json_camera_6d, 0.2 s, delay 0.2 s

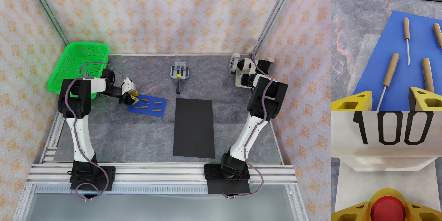R 469 -171 1106, 14 -16 98, 98 18 -11, 26. L -162 -74 1063, 84 19 50, 11 86 -50, 31. Camera 928, -1 -49 -87
{"right": {"position": [0.469, -0.171, 1.106], "rotation": [0.153, -0.971, -0.184, 0.978, 0.175, -0.111], "gripper": 0.026}, "left": {"position": [-0.162, -0.074, 1.063], "rotation": [0.524, -0.480, -0.703, 0.107, 0.857, -0.505], "gripper": 0.031}}

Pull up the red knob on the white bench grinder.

{"right": {"position": [0.463, -0.144, 1.118], "rotation": [0.168, -0.979, -0.118, 0.978, 0.180, -0.102], "gripper": 0.050}, "left": {"position": [-0.162, -0.074, 1.063], "rotation": [0.524, -0.480, -0.703, 0.107, 0.857, -0.504], "gripper": 0.030}}
